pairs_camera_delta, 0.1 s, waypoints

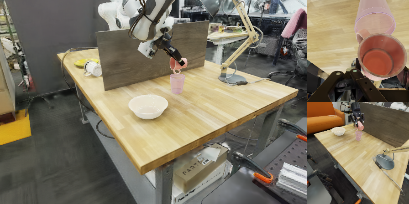R 120 -190 897, 61 57 56, -34 -45 82, 56. Camera 421, -2 -88 -48

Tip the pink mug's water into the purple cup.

position x=+8 y=-12 z=+4 rotation rx=+0.4 ry=+1.0 rz=-2.8 grip=-39
